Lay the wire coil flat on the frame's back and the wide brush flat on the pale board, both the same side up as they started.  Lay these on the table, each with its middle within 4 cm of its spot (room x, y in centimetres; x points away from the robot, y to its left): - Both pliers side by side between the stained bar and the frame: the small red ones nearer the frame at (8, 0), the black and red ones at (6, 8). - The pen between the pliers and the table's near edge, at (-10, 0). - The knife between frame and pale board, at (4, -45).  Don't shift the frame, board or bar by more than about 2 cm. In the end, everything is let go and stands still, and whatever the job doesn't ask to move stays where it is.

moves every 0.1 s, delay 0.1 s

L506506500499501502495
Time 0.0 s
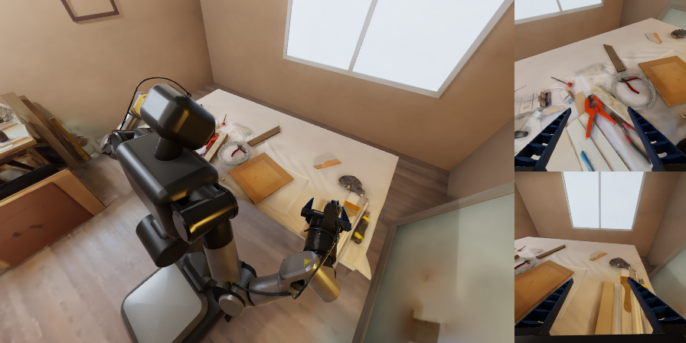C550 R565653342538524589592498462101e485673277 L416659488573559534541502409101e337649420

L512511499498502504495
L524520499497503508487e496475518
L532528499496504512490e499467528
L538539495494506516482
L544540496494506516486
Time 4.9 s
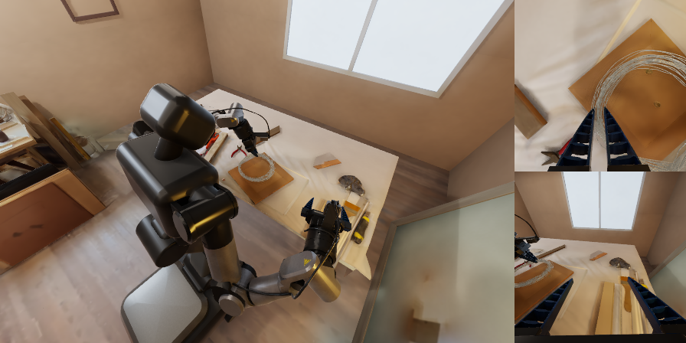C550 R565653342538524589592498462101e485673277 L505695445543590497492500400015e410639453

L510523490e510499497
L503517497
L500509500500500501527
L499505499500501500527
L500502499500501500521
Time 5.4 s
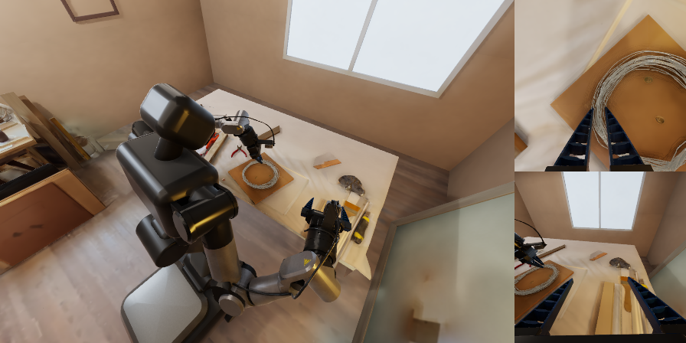C550 R565653342538524589592498462101e485673277 L507702442542591496490500400028e415639452

L499502500
L499502500
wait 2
L497492500
L494482501
L490470506501502501500
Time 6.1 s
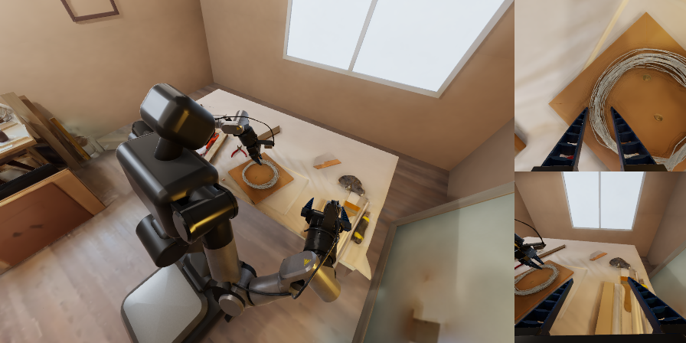C550 R565653342538524589592498462101e485673277 L506701442541591495489500401040e414638452

L485466509502505503500
L484477514505514506500e501470507
L484490517508521510500e509470503
L482498521509522513496
L482500520508522513500
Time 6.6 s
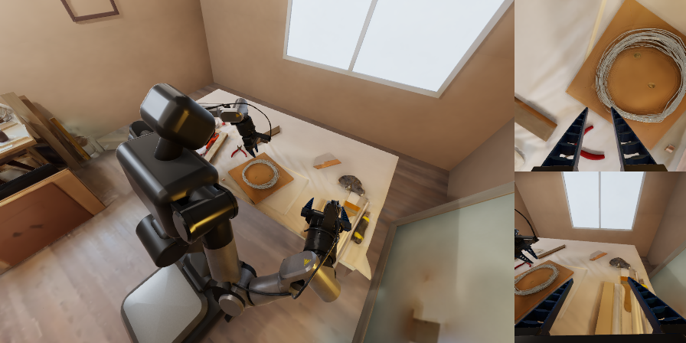C550 R565653342538524589592498462101e485673277 L498691448529596495466505406040e415627455

L483501519508522512495
L482502519508522512500e513480496
L482501518508523513500e513479495
L481500522509523513500
L484501518507520511495
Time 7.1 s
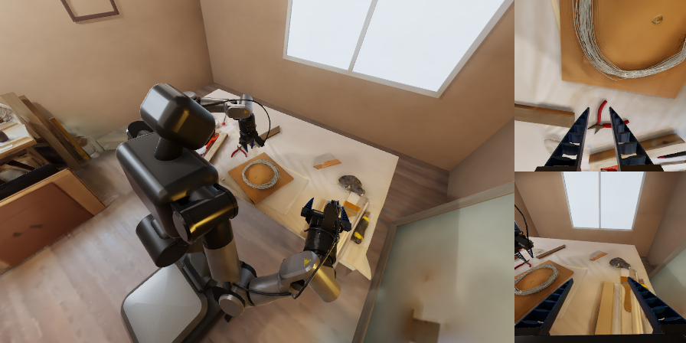C550 R565653342538524589592498462101e485673277 L487692459503600503425504434035e422619452

L487502515506517509495
L491501510505511506500e505487497
L494500506503507504500
L497498505502503502500
L499499503
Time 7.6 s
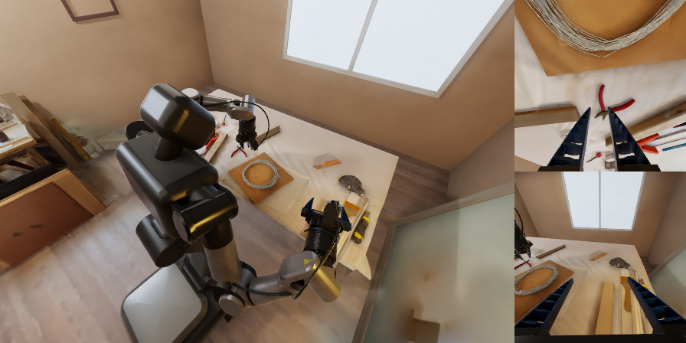C550 R565653342538524589592498462101e485673277 L483693464494599510414500449030e424616451

hold
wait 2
L499509501
L499518502
L497528502
L497532502e503507498
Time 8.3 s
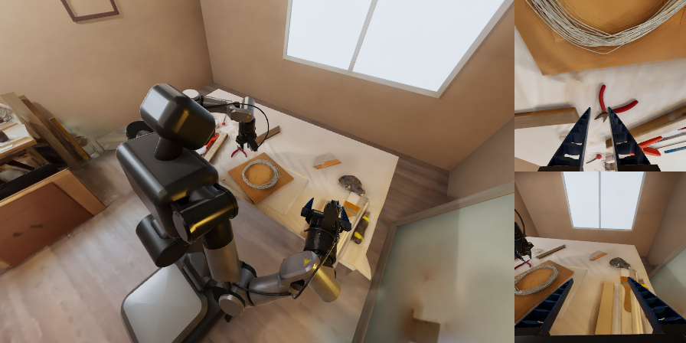C550 R565653342538524589592498462101e485673277 L482697465494599511414501449030e425617451

L497526501e504501498
L498516502
L501507500500501500469
L500503499499501500469
L500502499500501500484
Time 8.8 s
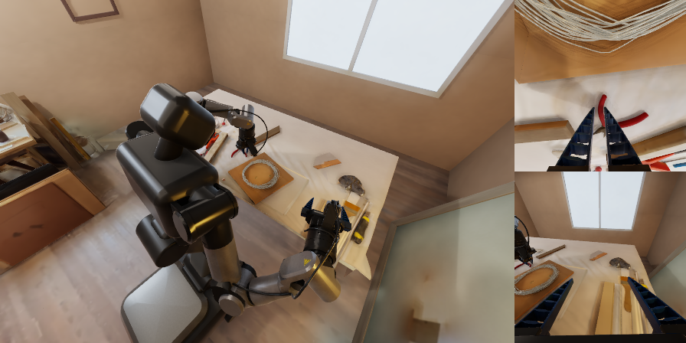C550 R565653342538524589592498462101e485673277 L481706466494599511414500449014e426618450

L500501499500500500490e503490498
L500491499500500500490e502483499
L499481500500500500490
L498470503
L496466504
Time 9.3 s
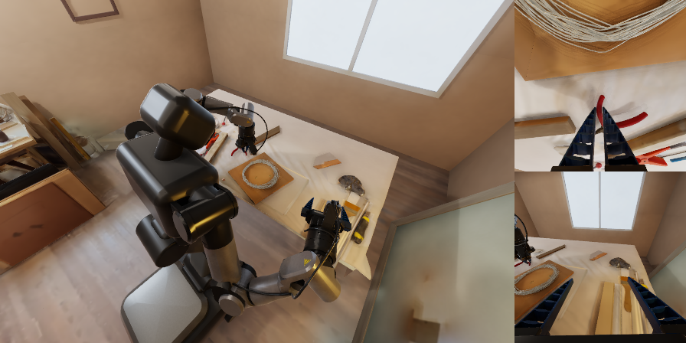C550 R565653342538524589592498462101e485673277 L480700466493599511414500449011e425613450

L499478503
L501492501e500490499
Le502493498
hold
hold
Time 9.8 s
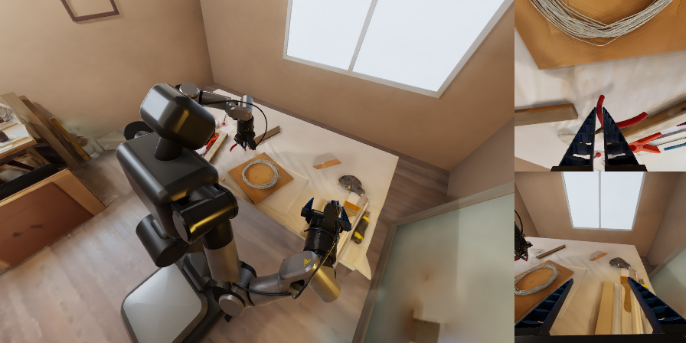C550 R565653342538524589592498462101e485673277 L480695467494599511414500449011e424609451

hold
hold
hold
hold
hold
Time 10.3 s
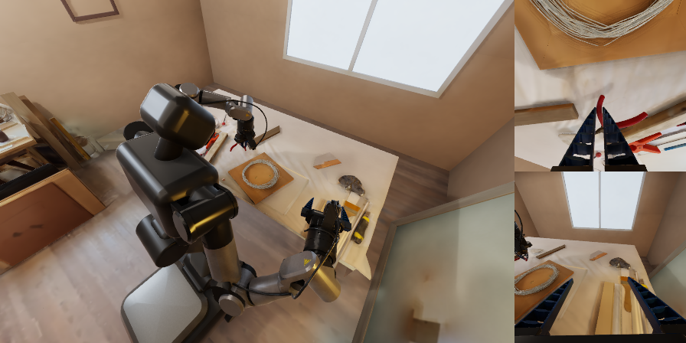C550 R565653342538524589592498462101e485673277 L480695466494599511414500450011e424608450

L500500500500497500490
L500500500500493500490
L499500500500485500490
L499500499500479501490
L499500500500474501490e511496493
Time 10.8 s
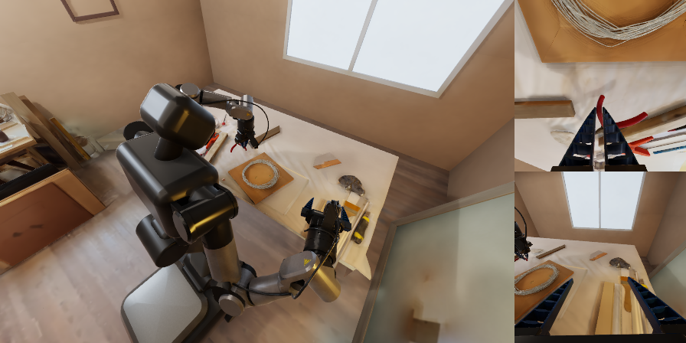C550 R565653342538524589592498462101e485673277 L480695467493599510423501436011e425608450

L500500500500471500490e511495493
L499499503501471500490
L499500501500470500490
L499501500500470500490
L499502500500471501490
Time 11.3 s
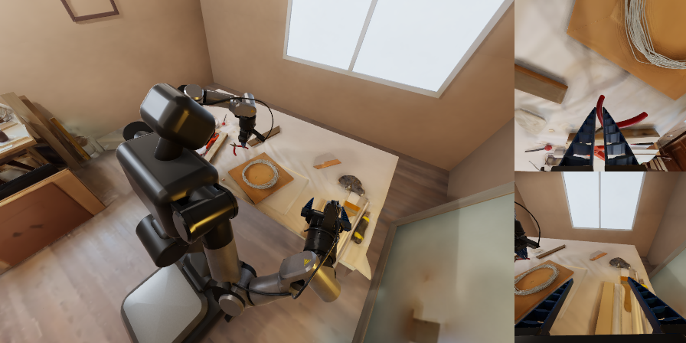C550 R565653342538524589592498462101e485673277 L480694467489599504467501406011e429608447

L498502500499471501490
L498502500500470500490
L498502500500470500490
L498502500499471501490
L498502500499471501490
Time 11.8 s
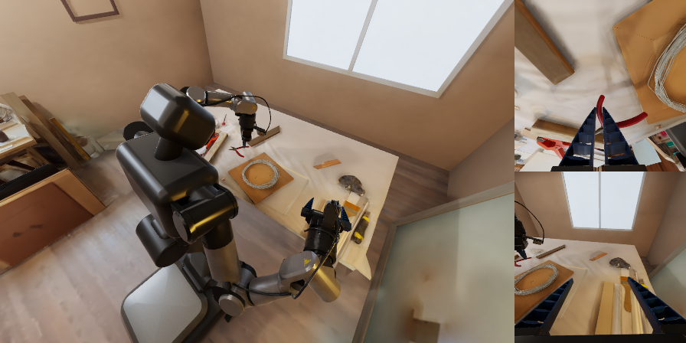C550 R565653342538524589592498462101e485673277 L480694467489599498521500402011e431610446

L499503499500470500490
L498502500500470500490
L497502501500470501490
L498502501500470501490
L499502502500470500490
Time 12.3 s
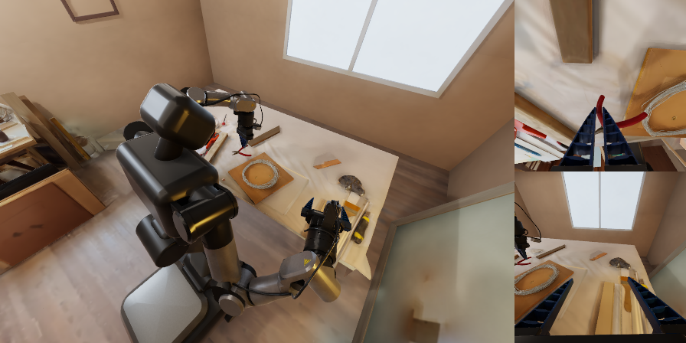C550 R565653342538524589592498462101e485673277 L480695466491599492570501429011e430611447

L498502502500471500490
L498502500499471500490
L498502500499471500490
L497502501500470500490
L496517501500482500490
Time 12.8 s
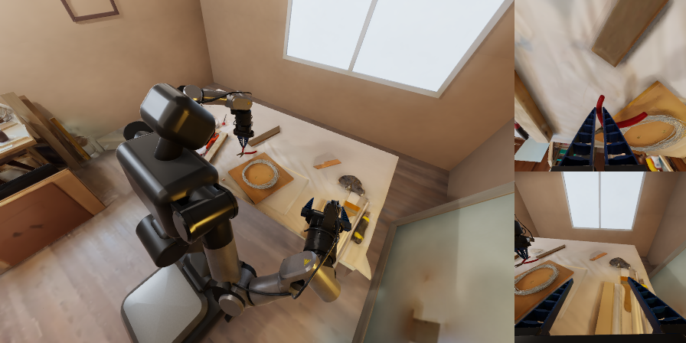C550 R565653342538524589592498462101e485673277 L480696467497599488597500477011e426610450

L497530502500494500490
L496530500
L498521499
L499510500500500500518
L499504499500500500518
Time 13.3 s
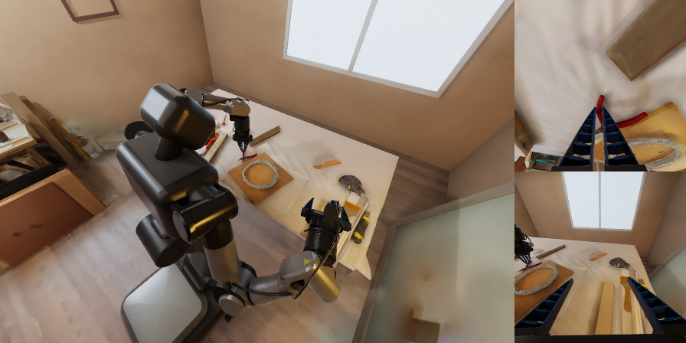C550 R565653342538524589592498462101e485673277 L479706468499599488599500488012e424614451

L499501500500500500514
hold
hold
hold
L499491501
L500482501
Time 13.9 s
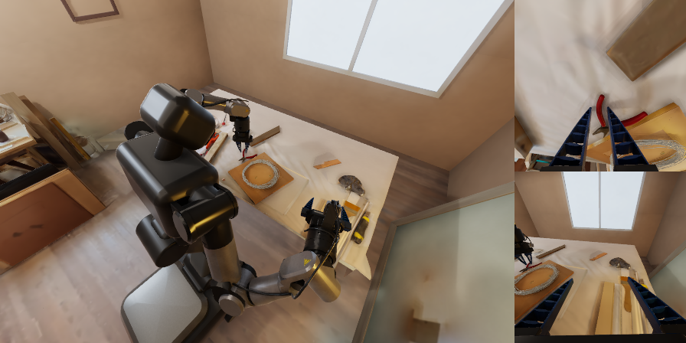C550 R565653342538524589592498462101e485673277 L479706467499599488599500487027e423613451

L493468501501502500500
L485460499501504499500
L463472497504508498500
L446490493506511498500
L436499490506513498500
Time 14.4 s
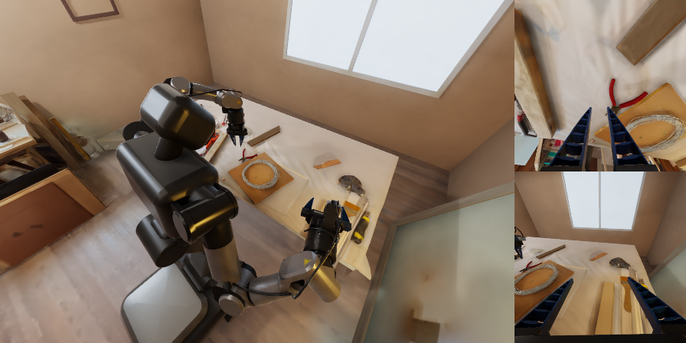C550 R565653342538524589592498462101e485673277 L468693467499600492598499479027e410602454

L438499489506513498500
L438499489506513498500
L439499488506513497500
L439499489506512497500
L439500488506512498500e428507477
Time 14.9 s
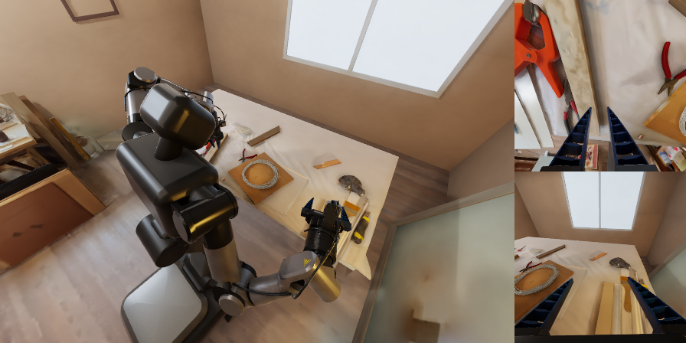C550 R565653342538524589592498462101e485673277 L432693463504600505589499454027e373594452

L447500490505511498500e438507474
L452500491504509498500
L467500494503506499500
L479500495502503499500
L492501497
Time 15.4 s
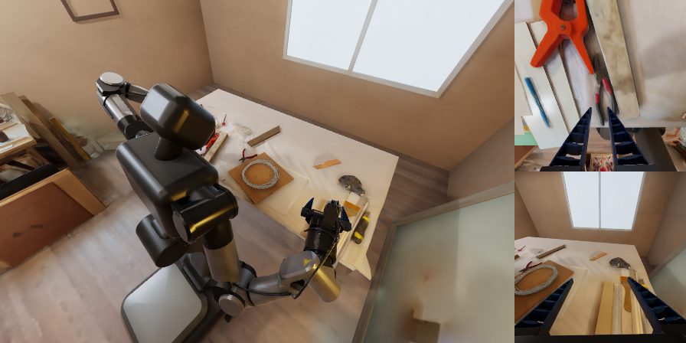C550 R565653342538524589592498462101e485673277 L413693460508599511582500442027e351595442

L496501498
hold
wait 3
L501509501
L502518502
L502527501499499501500
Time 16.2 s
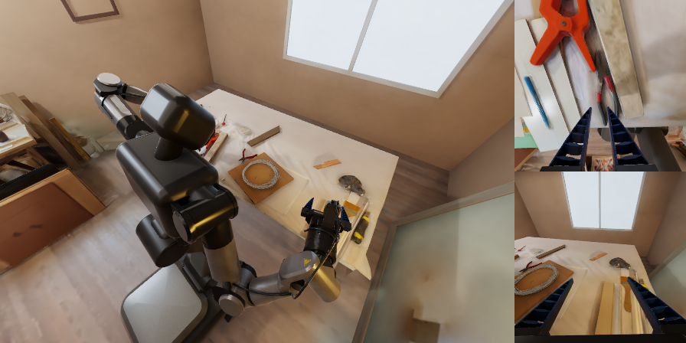C550 R565653342538524589592498462101e485673277 L412695460509599512581500441027e349595441

L501531502
L501525501
L500517500
L500508500500499500472
L500503500500499500472
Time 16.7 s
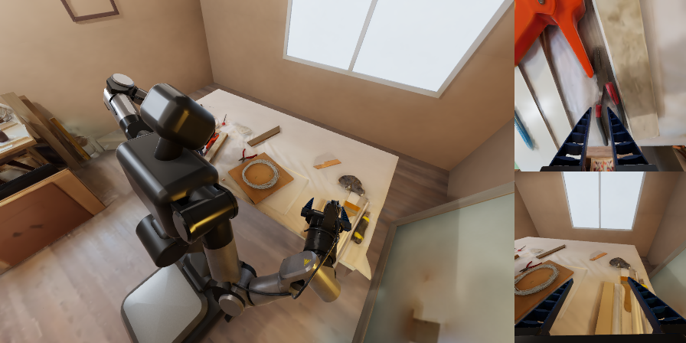C550 R565653342538524589592498462101e485673277 L412706460508599511582500442021e355597446

L501501500500500500486
L501501500500500500489
L501490500500500500489
L501479500500500500489
L505467502
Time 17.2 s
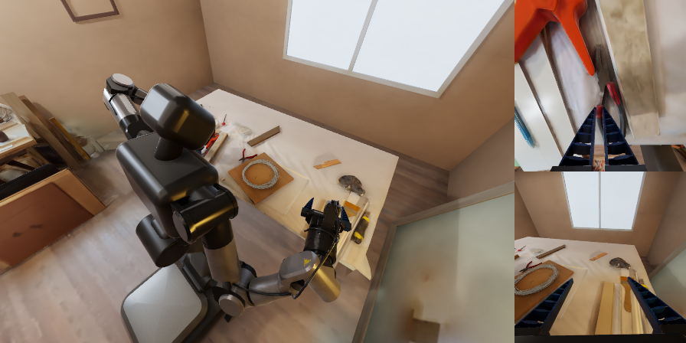C550 R565653342538524589592498462101e485673277 L412704460507599511582500443011e354597445

L509463503
L508476503
L505491502
L501499500
hold
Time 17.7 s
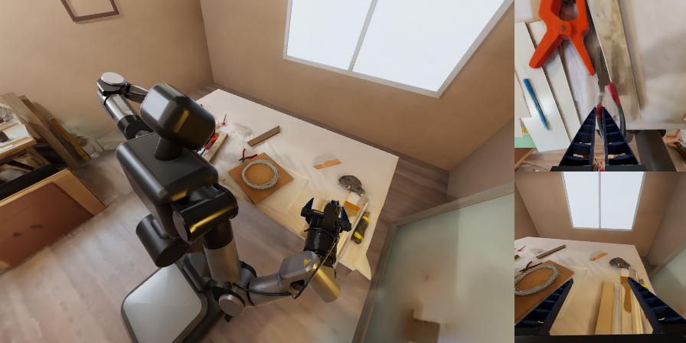C550 R565653342538524589592498462101e485673277 L414694460508599511582500443011e352595443

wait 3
L511499502500501500490
L520499503500503500490
L539499505500505500490
L552500507500506500490
L564500508500509500490
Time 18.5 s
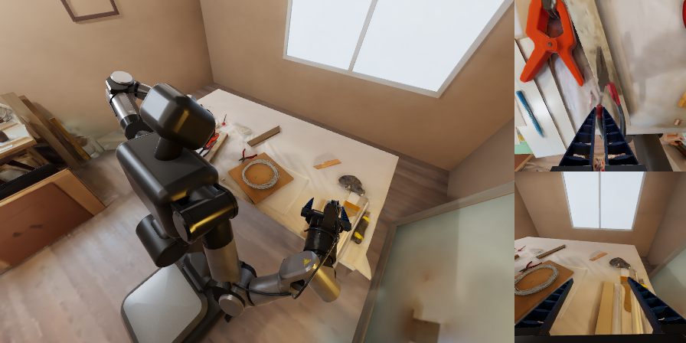C550 R565653342538524589592498462101e485673277 L425694462508599511579500439011e361596448

L566500509500509500490
L568502509500509500490e559519519
L567506508500509500490e558523513
L542523503500505499490
L517536500
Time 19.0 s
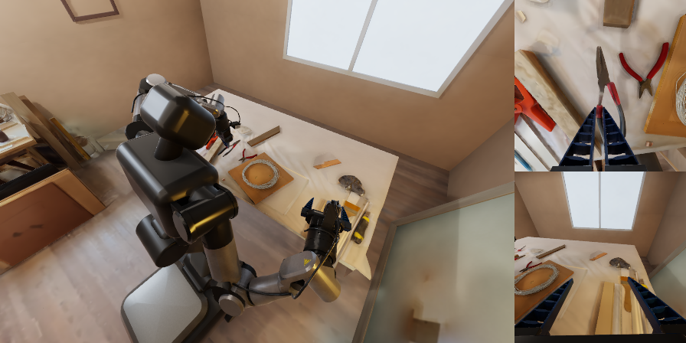C550 R565653342538524589592498462101e485673277 L457696466511599510569500428011e388603458

L500533500
L499521499
L499510500500500501515
L499505499499500501515
L500502500499500500512
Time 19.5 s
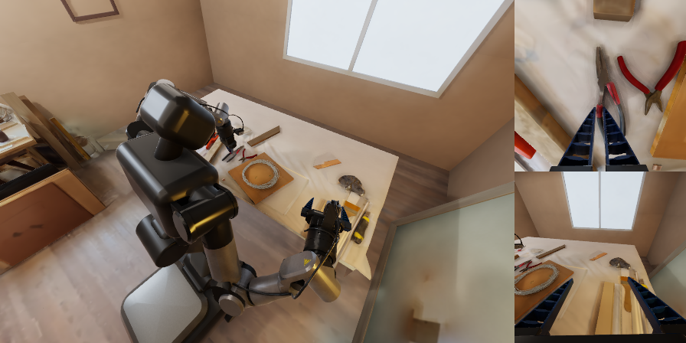C550 R565653342538524589592498462101e485673277 L460706466510599510569500427018e394609459

hold
hold
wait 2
L499491499
L498482499
L491468501501499500500
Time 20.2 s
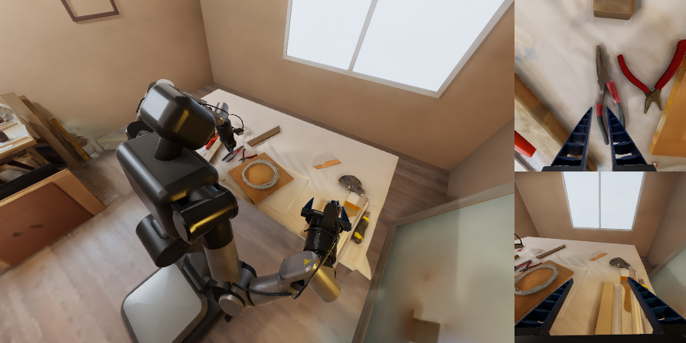C550 R565653342538524589592498462101e485673277 L459705465510599509569500428025e392608459

L483459501
L464471505501495499500
L447488508501492499500
L436498509501491500500
L436499508501492500500
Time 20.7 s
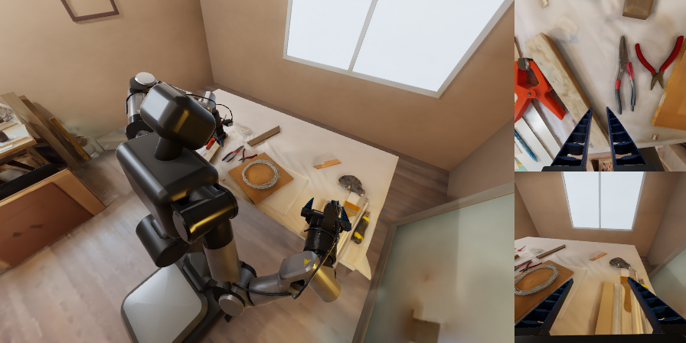C550 R565653342538524589592498462101e485673277 L442692468510599511574500433025e376600455

L436499509501492500500
L436499509500492500500
L436499508500491500500
L436499507500491500500
L437499507501491500500
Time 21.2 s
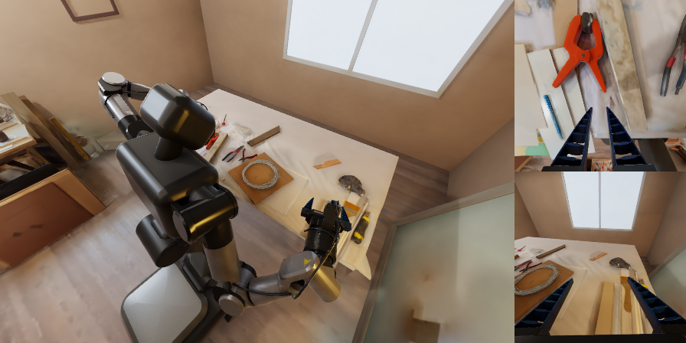C550 R565653342538524589592498462101e485673277 L411691473509599513583500444025e351594442

L436499507501490500500
L445499505500492500500e484482470
L452499506500493500500e492482477
L466499504500495501500
L477500502500496501500
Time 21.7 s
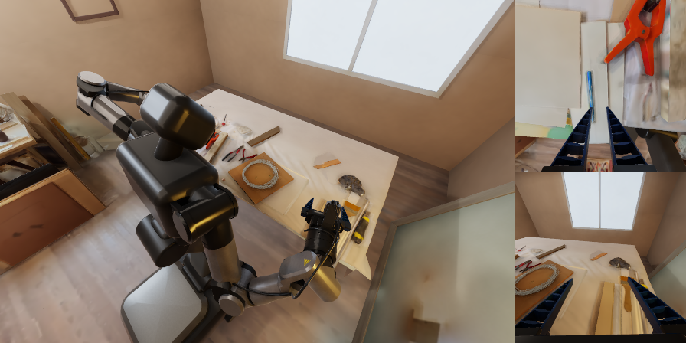C550 R565653342538524589592498462101e485673277 L384690477508598515589500454025e340588427

L491500501
L495500500
hold
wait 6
L501509502
L502518503
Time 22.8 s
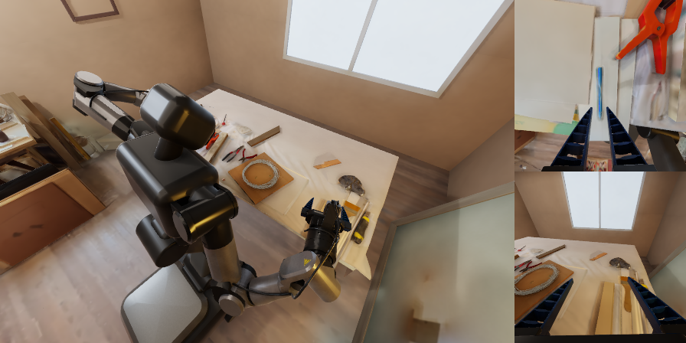C550 R565653342538524589592498462101e485673277 L380691477507598516590500457025e339588426

L502527503500502500500
L502531503
L501525502
L501517501
L500508501499500500475
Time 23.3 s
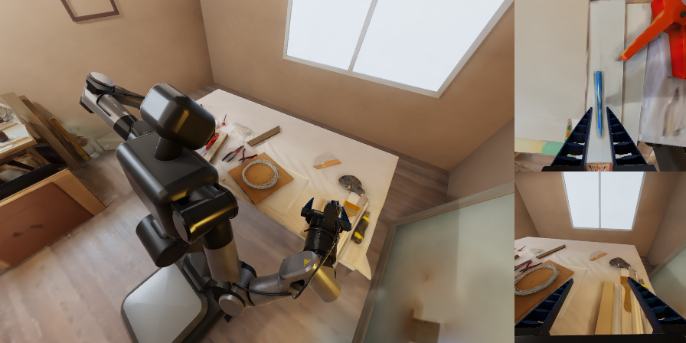C550 R565653342538524589592498462101e485673277 L381703479508598516589500455025e342590432

L500503500499500500475
L501501501500500500488
L501501500500501500493
L501491500500501500493
L501482500500500500493
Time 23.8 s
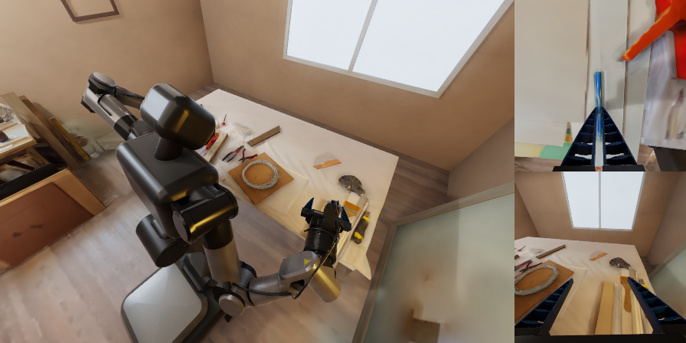C550 R565653342538524589592498462101e485673277 L381703479508599515589500455008e343591432

L504472500
L507468498
L506479500e500491493
L503493501e503494499
hold
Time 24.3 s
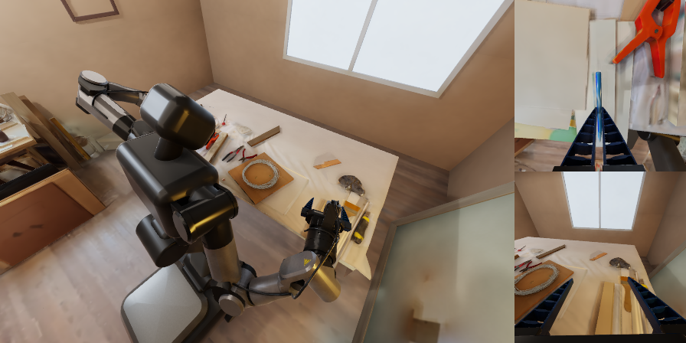C550 R565653342538524589592498462101e485673277 L382693478508598516589500455008e341588428

hold
hold
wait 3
L505499497500504500493
L509500494500508501493
L519500487500515500493
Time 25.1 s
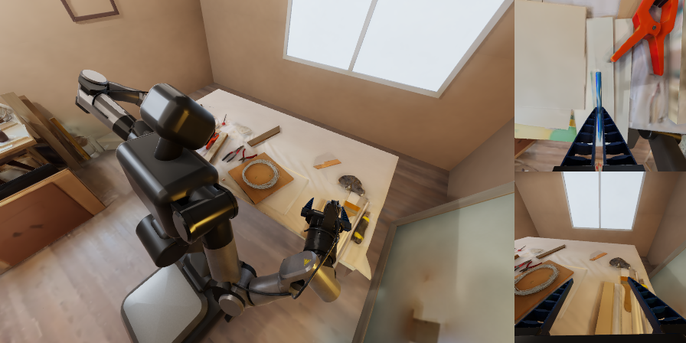C550 R565653342538524589592498462101e485673277 L383693477508598515588500452008e341587428

L527501481500520500493
L534501475500525500493
L538501473500529500493
L539501472499529500493
L539501472499529500493
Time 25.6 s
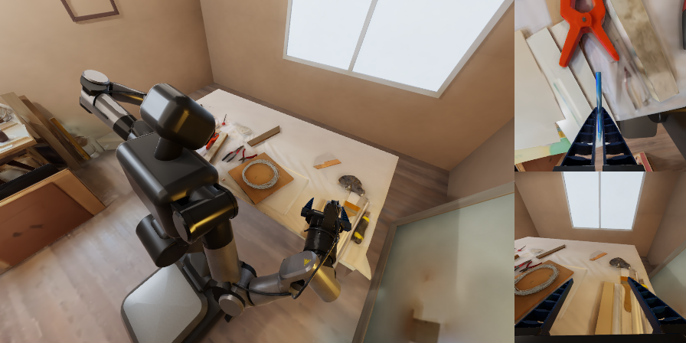C550 R565653342538524589592498462101e485673277 L398693466513599511561501421008e343589431

L539501472500529499493
L538501473500529499493
L538501472500530500493
L539501472500530500493
L539501472500529500493
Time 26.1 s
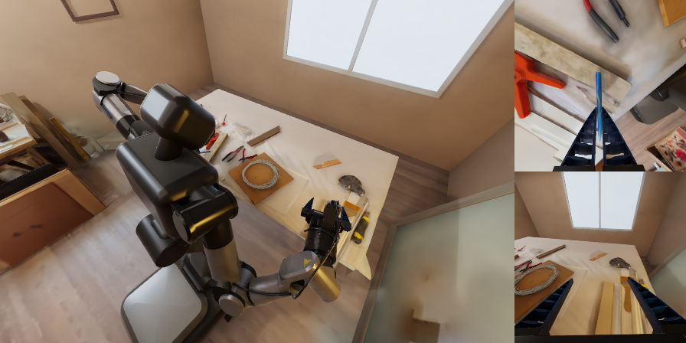C550 R565653342538524589592498462101e485673277 L416694452517599502513500401008e350594441

L538500473500529500493
L538500472500530499493
L538500472500529499493
L538501472500529500493e539530524
L539501473500529500493e543532521
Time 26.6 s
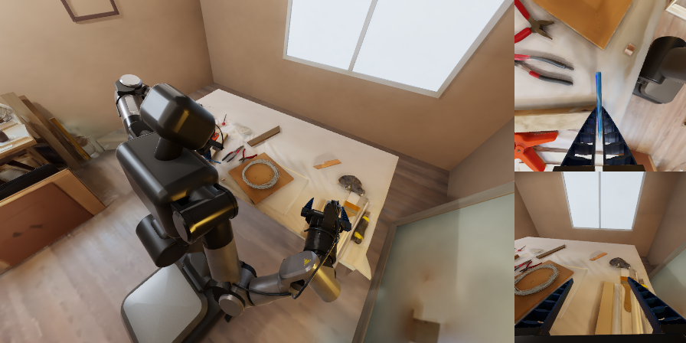C550 R565653342538524589592498462101e485673277 L435694437515599494460500408008e366602452

L534505474499527499493
L529507478500527500493
L520520486500515500493
L512532491500504500493
L502528496
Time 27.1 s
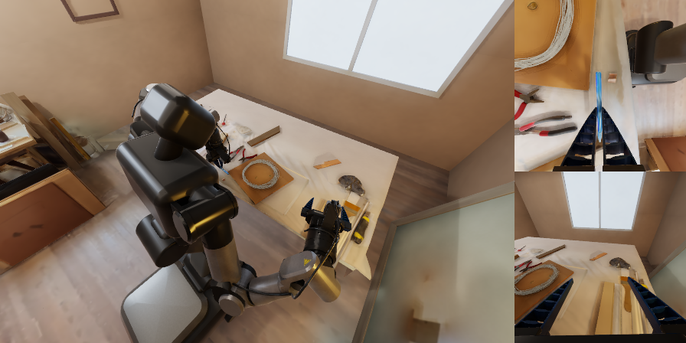C550 R565653342538524589592498462101e485673277 L449700427513598489428501430008e383614459

L499518497
L500509500500500500517
L500504499499500500517
L500501499499500500513
hold
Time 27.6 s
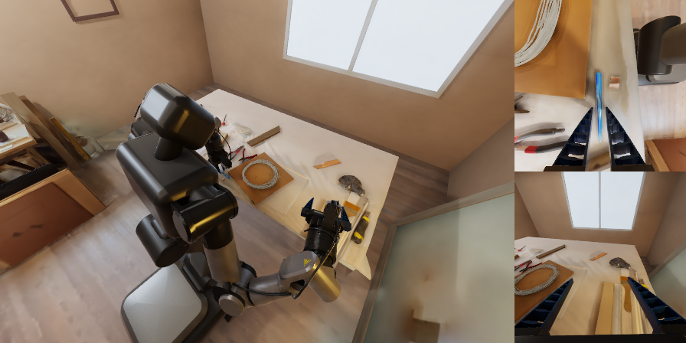C550 R565653342538524589592498462101e485673277 L449706427513598488428501430023e385618459

hold
hold
R508507499497501502500 L499490501
R516513497494503504500 L499479502
R531525495489505507485e518478479 L497464507501497499500
R542533494485506509485e528469476 L494455510500493498500
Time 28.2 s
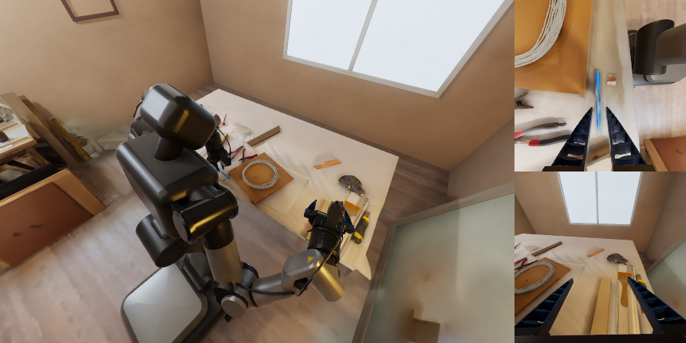C550 R570657341540531587591499459098e489670276 L448701427512598487429499430023e382615459

R548544491481507511480 L490460517499483496500
R552545491481507512488 L488469521499474494500
R554543493481507512481 L484474522498471493500
R554542493481508512487e551460513 L483475522498472493500
R549537494483507511484e547461520 L484477521498474494500
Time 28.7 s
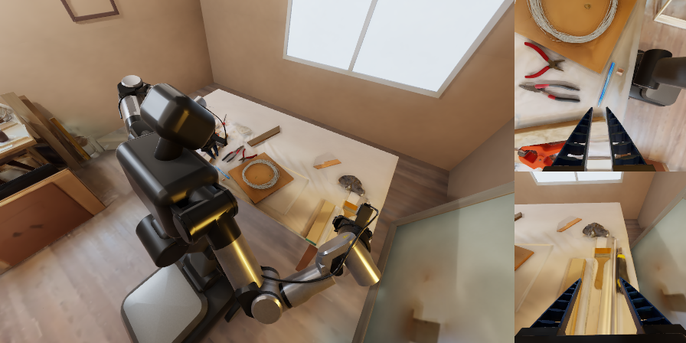C550 R596679336540564565584502446066e508655273 L443683435525596491461502408023e365601452

R545534493483506509490 L486479518498477495500
R532523497489505506491 L490486513498483497500
R521512500494503504500 L493491508499489498500
R510505500497501502500 L497496503500495499500
R504500502 L498498501
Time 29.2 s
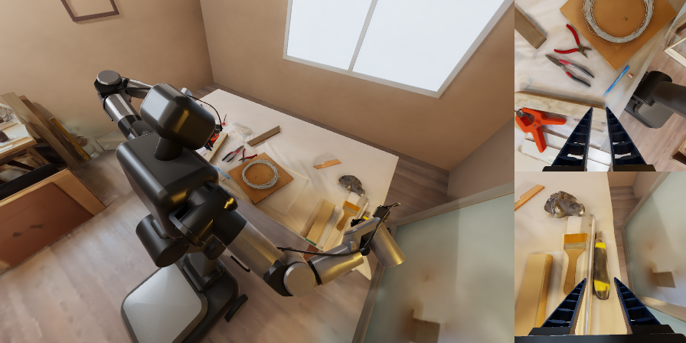C550 R613692333536581547579501438050e525643284 L438676442534594497491500400023e353593443

hold
hold
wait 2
R503507504
R507515508
R510522514
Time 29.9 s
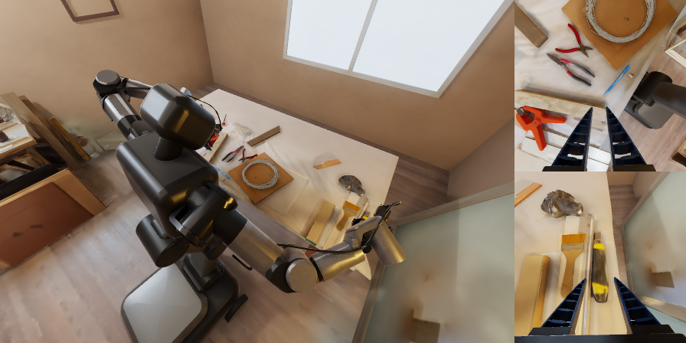C550 R615695334536581546579500439050e526642287 L437676442534594498492500400023e352592442

R512525517
R509519515
R505512511
R503504505500499500460
R501501502500499500460
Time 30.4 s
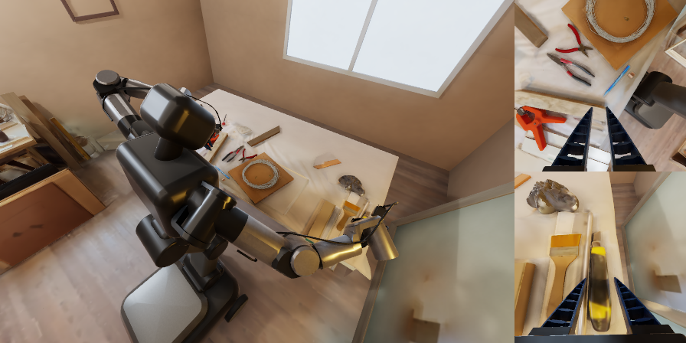C550 R619703339536581546579500439043e529643295 L437675442534594498492500400023e352592442

R500500501500500500464
R500500501500500500467
R500490500500500500467
R500480500501500500467
R499470501
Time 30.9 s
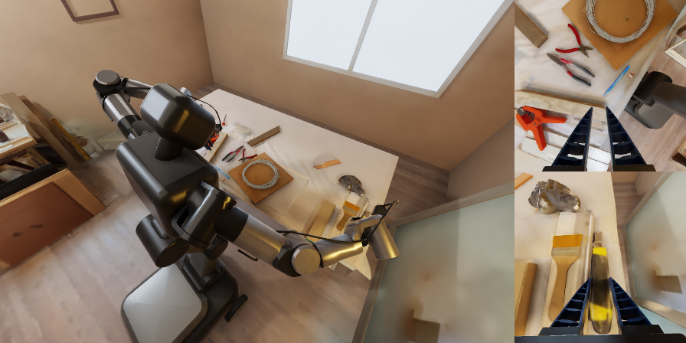C550 R618701340535581546580501439034e529643296 L437675442534594498492500400023e352592442

R495467502
R497478502
R500492500
hold
hold
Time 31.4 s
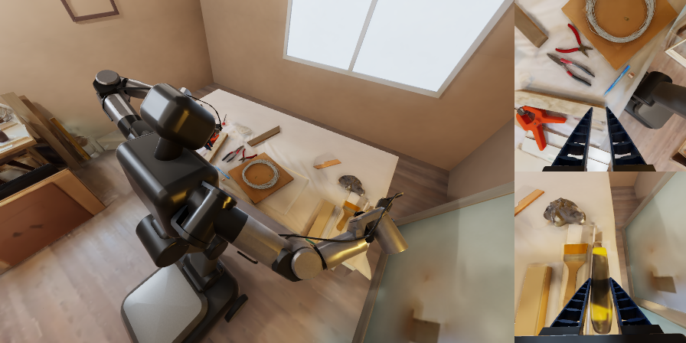C550 R618691340535581547580500439034e529641292 L437675442534594498492500400023e352592442

R492500503
R483500506
R468501512
R456502516499501500490
R445503520
R440503521
